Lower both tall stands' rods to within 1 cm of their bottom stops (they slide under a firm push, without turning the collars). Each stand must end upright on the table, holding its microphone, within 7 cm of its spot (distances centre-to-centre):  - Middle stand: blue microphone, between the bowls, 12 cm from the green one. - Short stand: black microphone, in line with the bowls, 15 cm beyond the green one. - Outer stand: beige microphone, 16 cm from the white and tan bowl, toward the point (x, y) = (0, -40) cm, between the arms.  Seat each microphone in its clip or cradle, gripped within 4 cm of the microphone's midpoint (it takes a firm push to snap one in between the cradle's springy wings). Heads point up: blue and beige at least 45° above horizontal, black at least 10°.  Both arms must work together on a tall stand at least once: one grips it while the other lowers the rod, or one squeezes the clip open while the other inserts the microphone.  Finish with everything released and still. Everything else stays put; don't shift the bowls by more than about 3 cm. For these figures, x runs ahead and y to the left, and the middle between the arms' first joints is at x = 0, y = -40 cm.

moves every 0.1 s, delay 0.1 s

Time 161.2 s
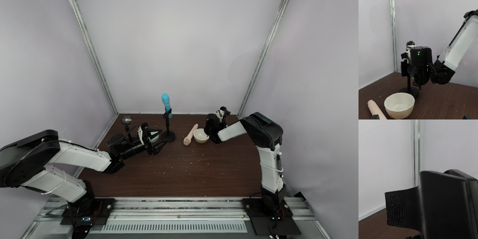C538 R579622415571500570570499429024 L484603353590483541541500409074

R509571487470502480490
R509571487470502481490
R508572487470502480490
R509572487470502480490
R509572487470502480490
R509572487470502481490
R508572487470502481490
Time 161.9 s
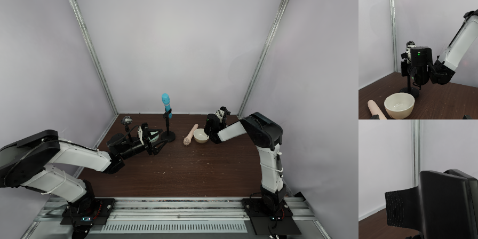C538 R579622415571500570570499429024 L484603353590483541541500409074

R500500500500500500490
hold
R500502500
R500504499
R502493497
R503482496
R504473490498497499490
R505465483499494500490
R504463473502487502490
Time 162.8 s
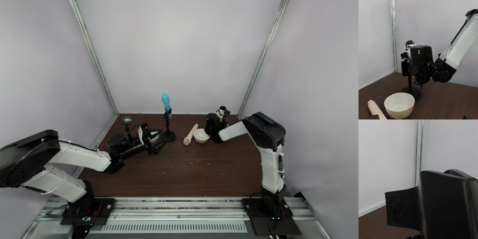C538 R580621414569501572572493431024 L484603353590483541541500409074

R501462468505481504490
R495464466507476506490
R489467467508473506490
R484469470508472507490
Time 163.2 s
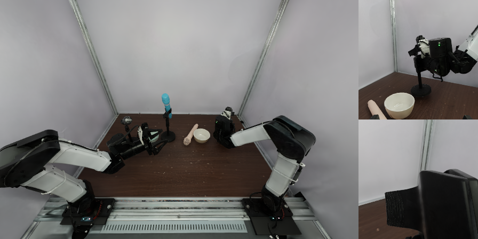C538 R582617403555505583583489446024 L484603353590483541541500409074

R481471471508471507490
R478471472508471507490
R476471472508471507490
R473472473508471507490
